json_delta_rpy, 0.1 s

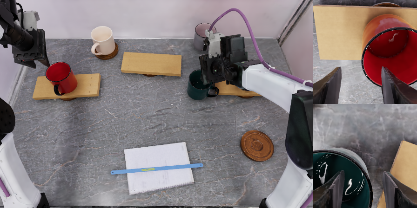R 484 -193 75, 66 22 -72, 30 -95 0, 42. L 477 391 156, 38 3 -92, 9 -100 0, 40. Camera 1 -5 718, 49 0 -87, 0 -100 -1

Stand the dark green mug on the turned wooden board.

{"left": {"position": {"x": 0.0, "y": 0.0, "z": 0.4}}}
